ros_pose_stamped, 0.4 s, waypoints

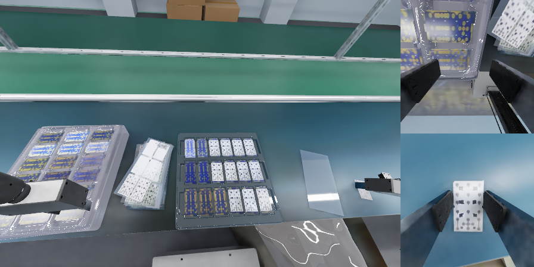R 413 -638 15, 33 -8 -94, -24 -97 0, 42. L 376 408 126, -1 -3 -100, 4 -100 3, 71. Camera 284 90 620, 55 -9 -83, -6 -100 7
right_pose: {position: {x: 0.4129, y: -0.6382, z: 0.0155}, orientation: {x: 0.978, y: -0.120, z: 0.170, w: 0.022}}
right_gripper: {position: 0.0424}
left_pose: {position: {x: 0.3758, y: 0.4079, z: 0.1260}, orientation: {x: 1.000, y: 0.022, z: -0.003, w: 0.013}}
left_gripper: {position: 0.0709}

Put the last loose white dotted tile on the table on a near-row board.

right_pose: {position: {x: 0.4129, y: -0.6377, z: 0.0269}, orientation: {x: 0.978, y: -0.121, z: 0.166, w: 0.020}}
right_gripper: {position: 0.0386}
left_pose: {position: {x: 0.3754, y: 0.4076, z: 0.1256}, orientation: {x: 1.000, y: 0.021, z: -0.005, w: 0.014}}
left_gripper: {position: 0.0699}
